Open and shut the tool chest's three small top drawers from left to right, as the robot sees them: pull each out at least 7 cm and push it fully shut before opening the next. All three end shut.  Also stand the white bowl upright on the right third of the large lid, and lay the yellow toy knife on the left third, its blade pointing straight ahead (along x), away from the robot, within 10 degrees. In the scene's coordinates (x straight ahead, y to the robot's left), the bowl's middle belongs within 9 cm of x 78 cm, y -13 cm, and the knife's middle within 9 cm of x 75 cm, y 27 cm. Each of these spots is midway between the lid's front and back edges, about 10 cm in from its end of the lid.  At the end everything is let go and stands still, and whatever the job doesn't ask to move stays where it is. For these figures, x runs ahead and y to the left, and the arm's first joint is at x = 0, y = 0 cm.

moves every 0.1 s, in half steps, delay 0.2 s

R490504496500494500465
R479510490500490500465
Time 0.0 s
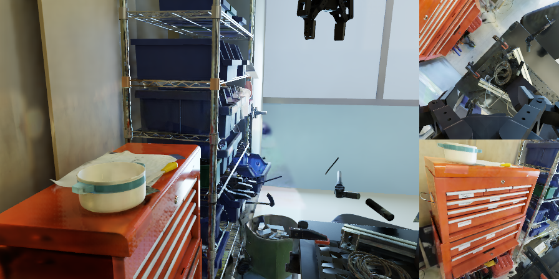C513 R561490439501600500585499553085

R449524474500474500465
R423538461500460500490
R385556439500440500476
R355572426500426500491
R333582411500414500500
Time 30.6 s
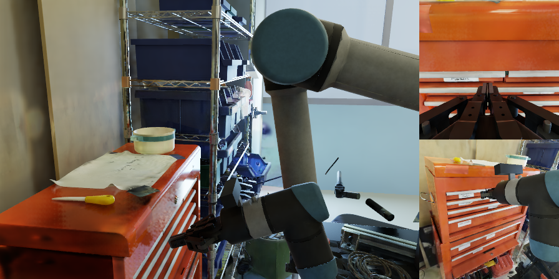C513 R481592410409538515516500599001

R506540609
R505538582
R505534559
R505528537
R505524520
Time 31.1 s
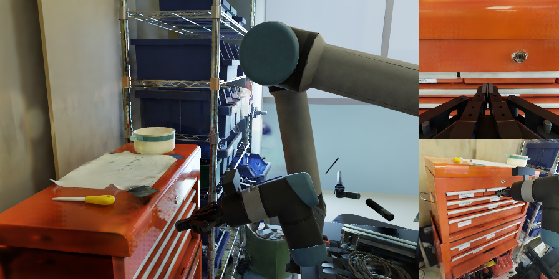C513 R482594431408537515516500599001

R506522509
R507520502
R507520499
R506518497
R506514497
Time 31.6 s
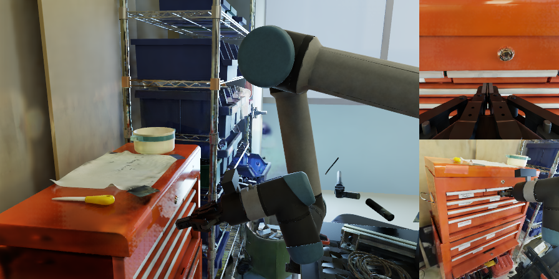C513 R482595435409537515516500599001

R503508497
R501504499
hold
hold
R499496499
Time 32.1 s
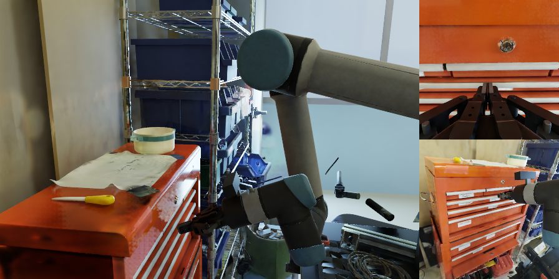C513 R483597434409539515516500599001

R499496499
R497496500
R499496501
R499496501
R499496501
R499496501
R499496501
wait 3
R487498501
R473500504
R465498507
R459496506
R469490505
R480484503
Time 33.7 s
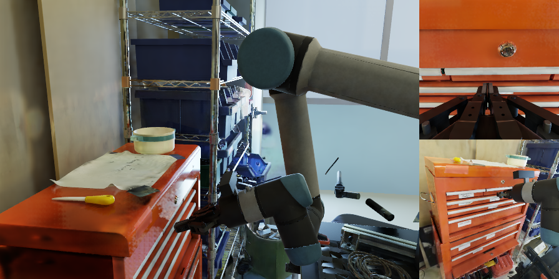C513 R480597435409539515516500599001

R489480500
R496480499
R499482499
R499482499
R496484499
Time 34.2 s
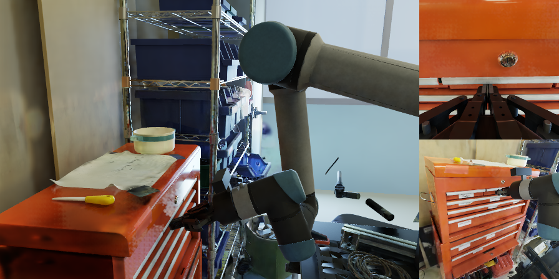C513 R478595435409540515517500599001

R496484499
R494484500
R494484500
R494482500
R494484500
R494484500
R494484500
R494484500
R494482500
R501484499
R509486497
R526486495
R543488492
R555488491
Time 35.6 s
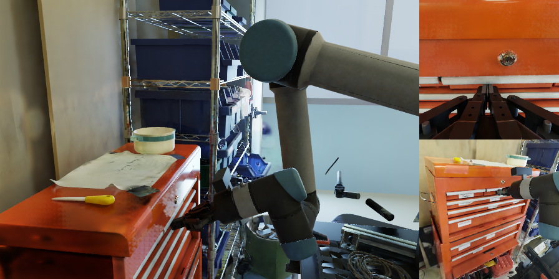C513 R479595435410541515517500599001

R565490490503498506499
R569490488503498506499
R574490487
R571492487
R569492488
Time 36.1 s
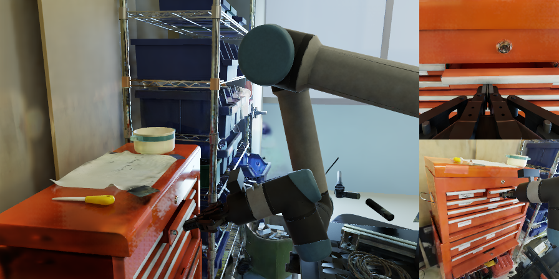C513 R487595434410540515516500599001

R555492491
R544492494
R528492495
R517492497
R510492499
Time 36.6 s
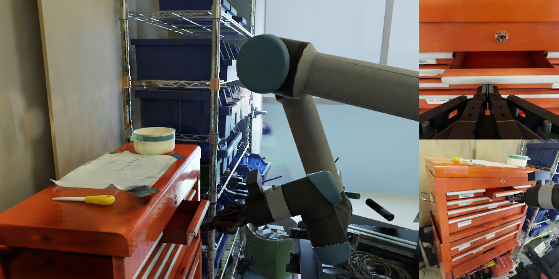C513 R496595432409540515516500599001

R504492499
R503492500
R501492499
R500492500
R500492500
R490494501
R479494504
R457494508
R438494510
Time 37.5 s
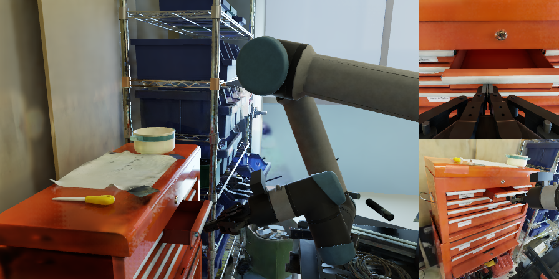C513 R498595432409540515516500599001

R423494513
R414494514
R411494514
R409494516
R423494513
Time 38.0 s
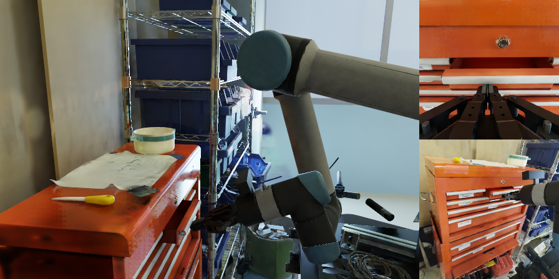C513 R489595434409539515516500599001

R438494510
R456494506
R473494504
R483494503
R490494501
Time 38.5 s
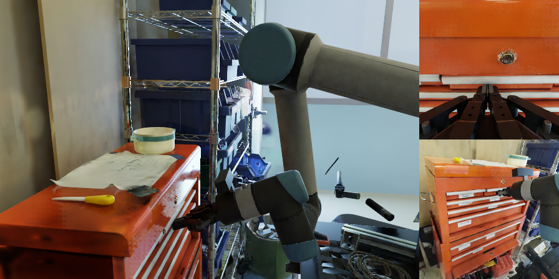C513 R479595435409539515516500599001

R494494500
R494494500
R496494501
R496494501
R497492500
R497492500
R497492500
R497494500
R497500500
R497508500
R497514500
R497518500
R500518500
